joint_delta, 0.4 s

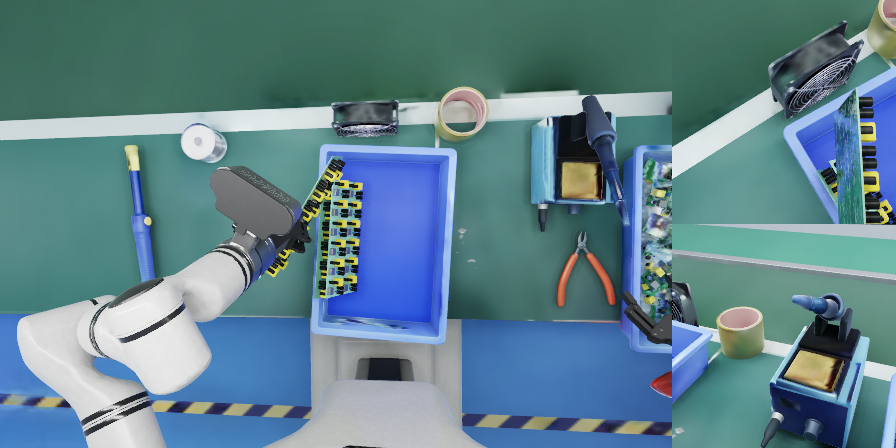R joints -19 103 -22 -100 -93 -110 119, 227 -411 169, 73 32 -60, 38 -92 -2, 62. L joints -62 -80 93 108 105 114 -215, 349 128 222, 27 -17 -95, -56 -83 -1, 2. Camera 355 -11 865, -2 12 -99, -2 -99 -12

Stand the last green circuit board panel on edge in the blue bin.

L331414624410484475176498
